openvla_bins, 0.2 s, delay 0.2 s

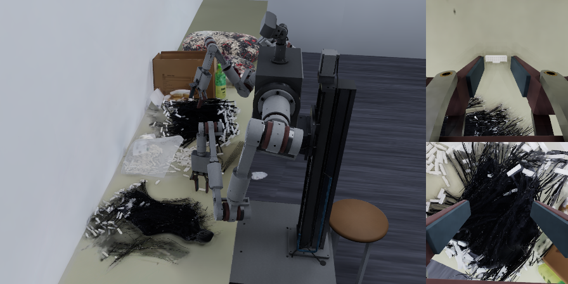R -95 -200 2275, -29 76 57, -50 -63 59, 78. L -48 206 1957, 0 83 56, 96 15 -22, 38. Camera 1288, 0 -83 -56

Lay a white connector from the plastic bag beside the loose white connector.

128 128 128 128 128 128 255 121 116 123 127 120 122 128
